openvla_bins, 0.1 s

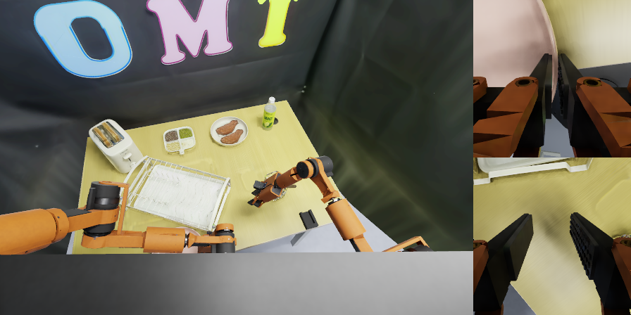R 66 163 904, -38 40 83, 39 -75 54, 36. L -125 376 884, -28 55 79, 96 13 26, 5. Base. Camera 983, 1 -57 -82

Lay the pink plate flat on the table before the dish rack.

139 126 123 126 132 129 132 128 129 130 128 128 128 0 128 128 128
